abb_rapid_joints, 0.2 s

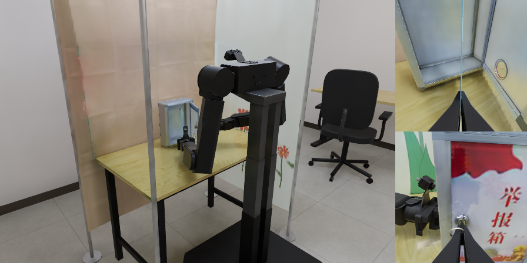R joints -18 34 45 -84 -27 32 -16, 508 -60 149, 40 92 -1, 92 -40 2, 4. L joints 1 -11 -27 84 10 -5 1, 544 48 74, 86 -49 -16, -50 -87 1, 0. Torso joints 40. Base. Camera -774 1047 737, 72 -60 -34, -64 -77 0
T_ROB_R: MoveAbsJ [-18.0,33.9,44.7,-84.0,-27.1,32.4,-16.5], vmax, fine, tool0;
T_ROB_R: g_MoveTo 3.5;
T_ROB_L: MoveAbsJ [0.9,-11.0,-26.8,83.5,9.9,-4.6,1.5], vmax, fine, tool0;
T_ROB_L: g_MoveTo 0.3;
Set_torso [40.0];
Set_base [0.0,0.0,0.0];

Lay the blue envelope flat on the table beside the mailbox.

T_ROB_R: g_MoveTo 0.0;
T_ROB_L: MoveAbsJ [0.1,-11.5,-26.7,84.4,10.0,-4.5,1.5], vmax, fine, tool0;
T_ROB_L: g_MoveTo 0.0;
